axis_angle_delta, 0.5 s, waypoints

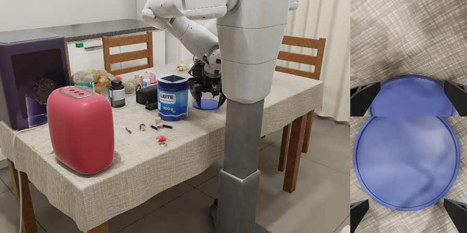R 375 -221 22, -21 14 -97, 57 82 -1, 89. L 272 -147 22, 21 -15 -97, 58 81 0, 89. Camera -684 958 577, 67 -63 -39, -68 -73 0

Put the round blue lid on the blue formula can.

right position: -0.3 0.3 -1.0; rotation: 0.71 0.08 -0.70 0.5
left position: 0.1 -0.1 -1.0; rotation: -0.06 0.90 0.43 0.4; gripper: 9.0
